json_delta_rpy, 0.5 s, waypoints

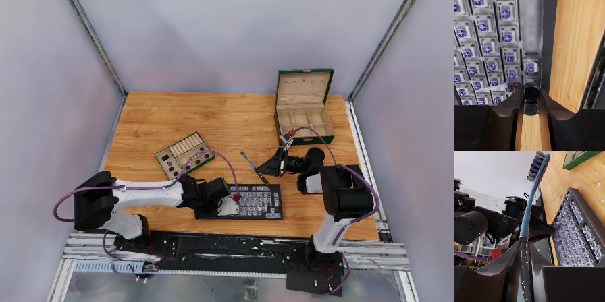R 266 -91 150, 7 100 2, 32 -1 -95, 9. L 117 85 40, 8 -25 -97, -99 -11 -6, 15. Camera -146 -47 954, 50 9 -86, 13 -99 -3

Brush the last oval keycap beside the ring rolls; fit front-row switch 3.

{"right": {"position": {"x": -1.9, "y": 1.6, "z": -0.2}, "rotation": {"roll": 0.0, "pitch": 0.1, "yaw": 0.5}, "grip": 0.00}, "left": {"position": {"x": 5.8, "y": 3.2, "z": 33.3}, "rotation": {"roll": 0.4, "pitch": 0.6, "yaw": 3.3}, "grip": 0.30}}
